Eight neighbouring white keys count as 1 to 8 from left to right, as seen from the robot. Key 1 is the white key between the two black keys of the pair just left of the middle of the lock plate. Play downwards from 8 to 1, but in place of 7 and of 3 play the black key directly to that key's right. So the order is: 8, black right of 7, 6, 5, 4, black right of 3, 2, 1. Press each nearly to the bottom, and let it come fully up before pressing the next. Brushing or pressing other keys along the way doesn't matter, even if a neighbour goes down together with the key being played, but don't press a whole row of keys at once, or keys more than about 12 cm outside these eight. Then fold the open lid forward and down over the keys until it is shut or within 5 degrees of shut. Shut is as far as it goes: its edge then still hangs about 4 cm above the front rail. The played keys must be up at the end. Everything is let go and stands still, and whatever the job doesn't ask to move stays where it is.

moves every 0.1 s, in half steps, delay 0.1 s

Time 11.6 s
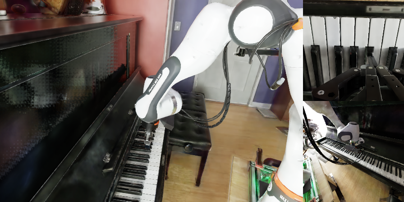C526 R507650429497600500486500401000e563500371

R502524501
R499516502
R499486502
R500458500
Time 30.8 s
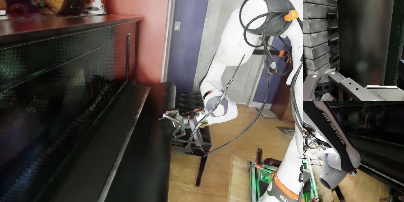C526 R520629445410541512460409507087e583495386

R525528513504502506500
R525530513504504506500
R527534514504504506500
R528536515504506506500
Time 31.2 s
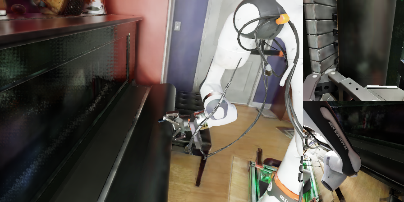C526 R520632445409540511461408506087e580497389

R528538515505506509500
R530538516505508509500
R530536516506508507500
R530532516504508506500
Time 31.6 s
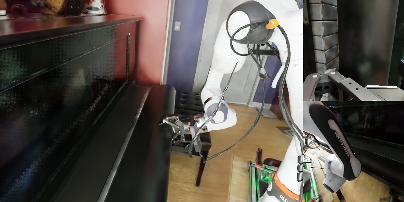C526 R520636445407536510464407506087e578501392

R530530516505508504500
R533528515505508504500
R533528515505508504500
R533524515505508504500
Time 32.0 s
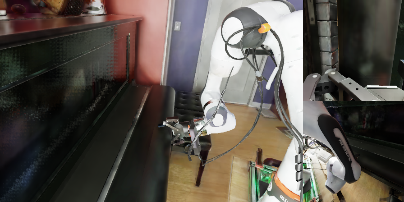C526 R520639445407535510466406506087e576504395

R533520515505508504500
R535516516504508502500
R535512516504508502500
R535508516504508502500
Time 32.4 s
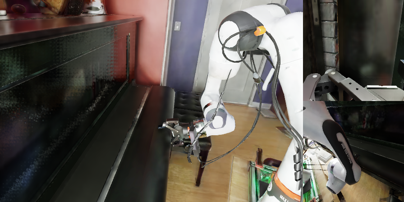C526 R520641445406533510467406505087e575506396

R535506516504508502500
R535508516504508500500
R535508516503508499500
R529506513503506497500
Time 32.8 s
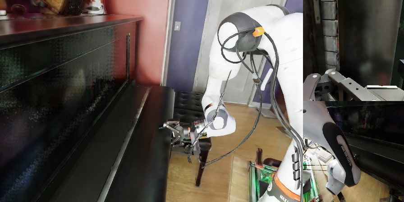C526 R521641446406532511469405505087e576507397

R520510505
R506514492
R497514483
R493516482
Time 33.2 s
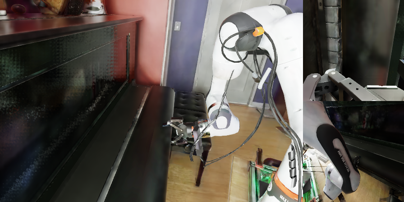C526 R525640449406531515470405504087e577507398

R493514486
R495512491
R497510497
R500508500
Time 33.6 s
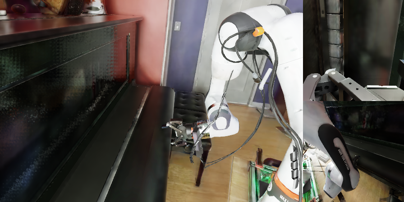C526 R524641446406532514468405504087e576507398

R501506503
R500504504
R500502504
hold
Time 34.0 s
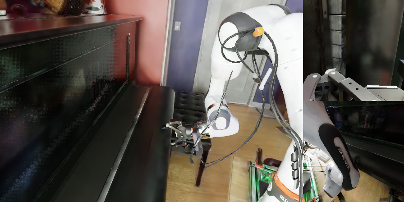C526 R524641446407533514467406504087e576507398

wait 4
R515500500
R532500497
R552498492497500497500
R563494487498500495500
R563490482498498495500
R546484481
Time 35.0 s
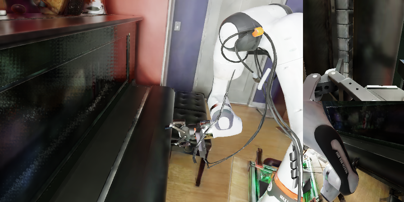C526 R530643448408535516465406506087e577506398

R538460478499496493500
R537438477499494488500
R529440478498494490500
R519446478498496495500
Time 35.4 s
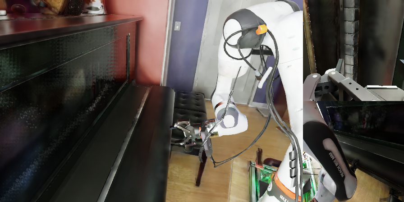C526 R536641448409540516461408506087e580503397

R509462475
R506480472496496500500
R503488473496494500500
R504490476496494500500
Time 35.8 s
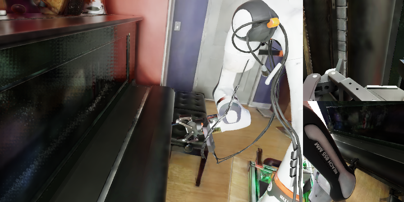C526 R537637447410541516460409505087e584499393

R503488484
R500488491
R500490496
R499494497
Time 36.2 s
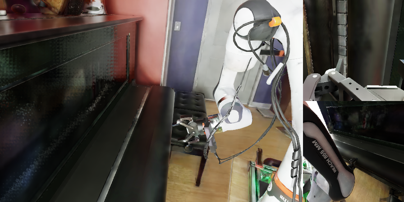C526 R537636445410541514459409506087e584498392

hold
hold
hold
hold
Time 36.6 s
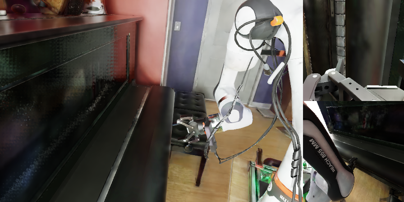C526 R537635445410541513460409506087e585497392

hold
hold
hold
hold
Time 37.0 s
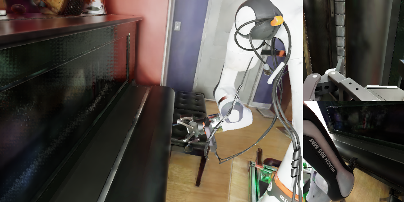C526 R537635445410541513460409506087e585497392

hold
hold
hold
hold
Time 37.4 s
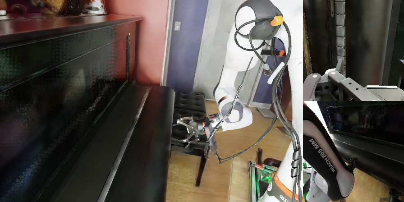C526 R537635445410541513460409506087e585497392

hold
hold
hold
hold
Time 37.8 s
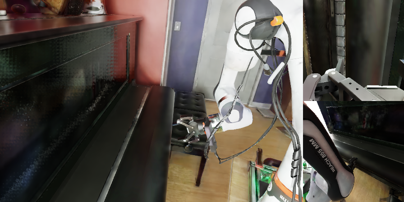C526 R537635445410541513460409506087e585497392

done
